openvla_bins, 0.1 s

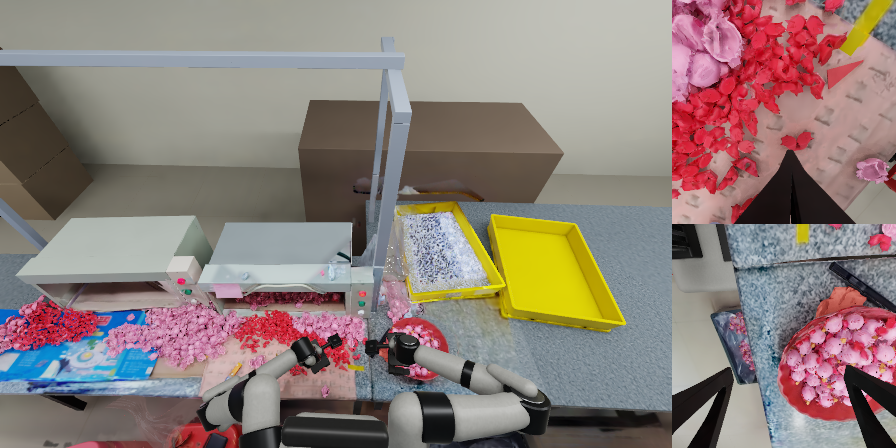R 207 470 1057, 2 71 71, 7 -71 70, 89. L -57 522 1164, 23 57 79, 50 63 -60, 0. Camera 1255, -1 -70 -72

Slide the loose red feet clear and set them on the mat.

128 128 128 128 128 128 253 129 128 128 128 128 127 0
